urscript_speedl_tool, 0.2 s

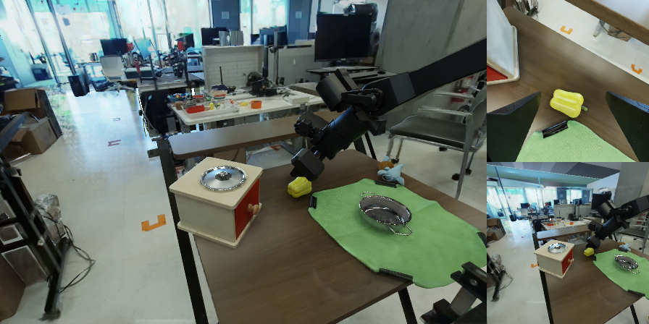R 138 282 521, -43 77 46, 61 -13 79, 84. Camera 372, -2 46 89, 100 3 0

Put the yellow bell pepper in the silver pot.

speedl(in_tool([-0.007, -0.002, 0.008, 0.00, -0.01, 0.01]), a=5)
rq_move(0)
